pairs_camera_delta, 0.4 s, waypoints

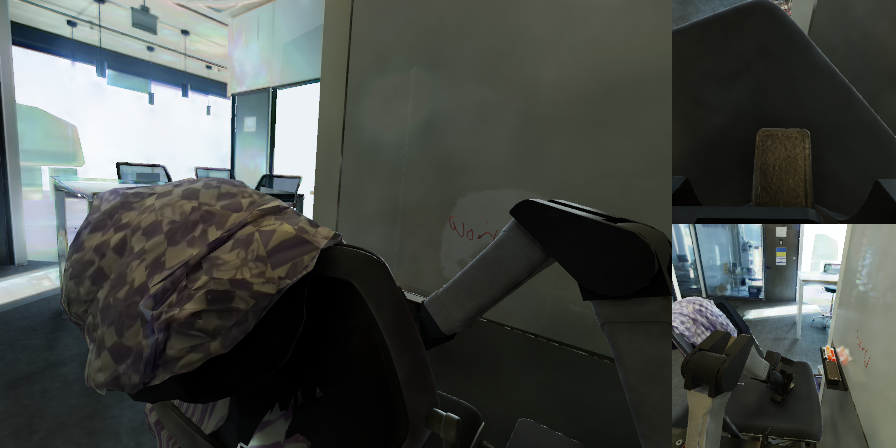R 76 339 643, -29 61 74, 92 -3 38, 48. Camera 434, 7 -99 -15

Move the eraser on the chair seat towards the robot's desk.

position x=+2 y=+13 z=-6 rotation rx=-1.9 ry=-0.1 rz=-0.3 grip=-43
